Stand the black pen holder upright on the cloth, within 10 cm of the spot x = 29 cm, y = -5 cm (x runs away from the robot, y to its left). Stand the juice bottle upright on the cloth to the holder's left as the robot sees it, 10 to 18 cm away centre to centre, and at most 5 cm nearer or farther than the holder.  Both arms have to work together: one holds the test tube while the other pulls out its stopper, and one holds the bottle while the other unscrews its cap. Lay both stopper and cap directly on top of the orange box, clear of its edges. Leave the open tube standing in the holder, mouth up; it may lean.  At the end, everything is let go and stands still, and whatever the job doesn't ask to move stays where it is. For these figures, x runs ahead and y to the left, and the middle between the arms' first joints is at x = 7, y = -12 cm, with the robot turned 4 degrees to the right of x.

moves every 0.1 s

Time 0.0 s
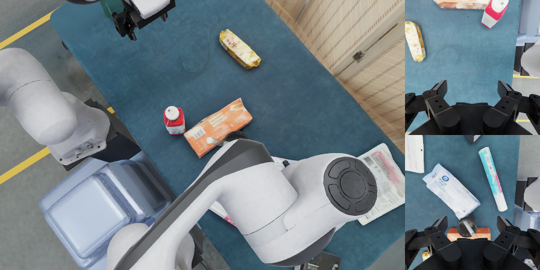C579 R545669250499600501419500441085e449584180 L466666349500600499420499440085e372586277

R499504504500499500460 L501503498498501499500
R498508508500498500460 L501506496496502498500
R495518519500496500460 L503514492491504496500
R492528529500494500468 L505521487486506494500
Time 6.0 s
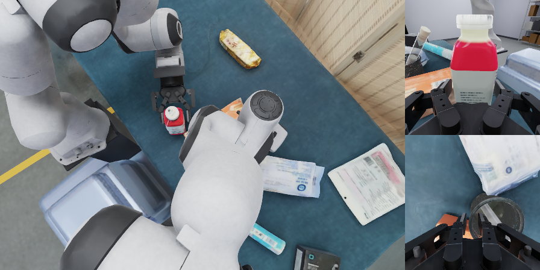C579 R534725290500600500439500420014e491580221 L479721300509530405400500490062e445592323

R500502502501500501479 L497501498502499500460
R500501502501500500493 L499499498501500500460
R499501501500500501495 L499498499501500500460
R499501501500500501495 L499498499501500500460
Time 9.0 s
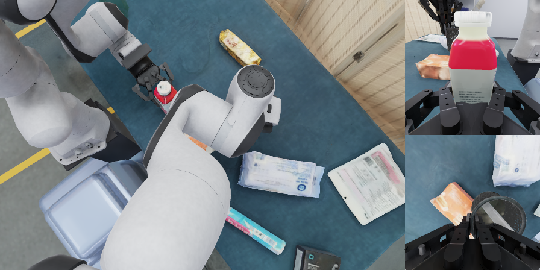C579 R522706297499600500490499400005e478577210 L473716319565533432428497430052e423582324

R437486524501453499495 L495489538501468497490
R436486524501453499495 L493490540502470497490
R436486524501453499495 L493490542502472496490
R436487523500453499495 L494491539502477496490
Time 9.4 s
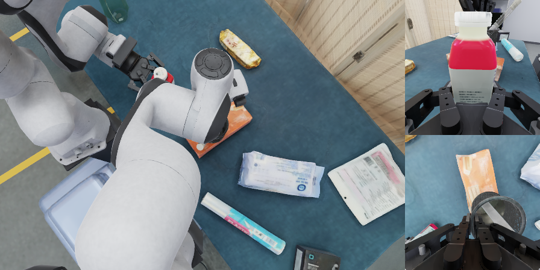C579 R503705305499600500539500408005e476577211 L471716329582533454452497412052e416581324

R436489522500452499495 L495493536502481496490
R438491521500452499495 L497498528503487497490
R441493520500452499495 L498503522503492497490
R448498516500451499495 L499508515503496498490
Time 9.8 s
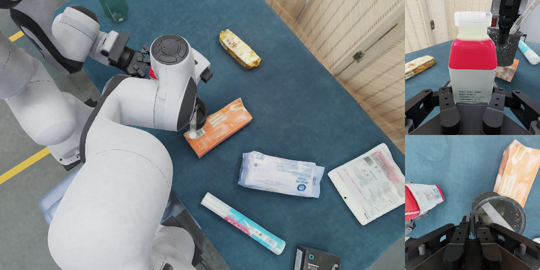C579 R483704312499600500579501438005e475577213 L469716336588532465464498407052e414581325

R454501513500451499495 L499513511502498498490
R467510507500457499495 L499516509
R478518503500462498495 L500517508
R491526500501474498495 L501515509
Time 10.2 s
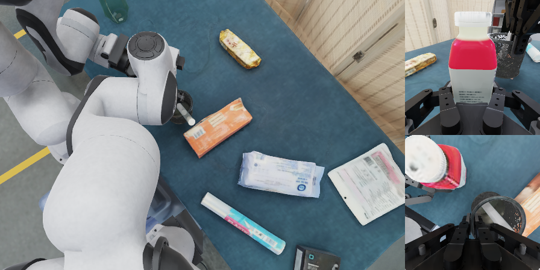C579 R472708314497600499597503477005e475578218 L469719336589533467466498406052e418582328

R500532499501482497495 L502513509
R506533497502490496495 L503509510
R507531496502493496495 L504505509
R508525496502496496495 L504502509501500497490
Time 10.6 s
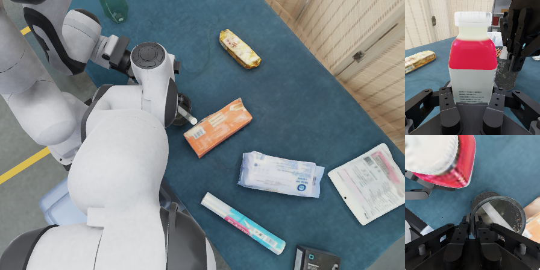C579 R470719314497600499599503487005e478580226 L468721337588533467465498406052e421584330

R509519497502497496495 L503502509
R510513498502499496495 L503502509
R510509498502500496495 L503502509
R510505498502500496495 L502503508
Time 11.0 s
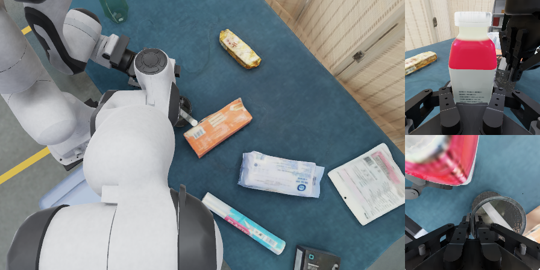C579 R470724314496600499599503489006e480582231 L469721338589532467466499406052e422584331

R509505497501500496494 L501503505
R509505497501500496494 L501503502
R509504496501500496494
R509504496501501496494
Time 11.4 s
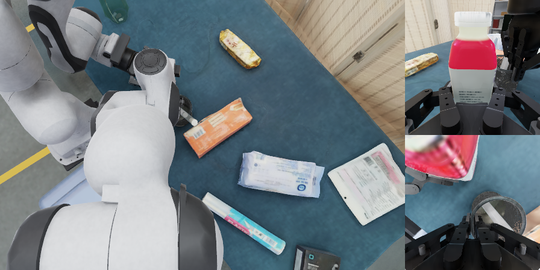C579 R471725314497600499599503490006e480582231 L469721339590530467466500406052e424586333

R508504496501501496494 L499502499
R508504496501501497494 L499502499
R508504496501500497494 L499502499
R508504495501500497494 L499502499
R508504495501500497494 L499502499
R508504495501500497494 L499502499
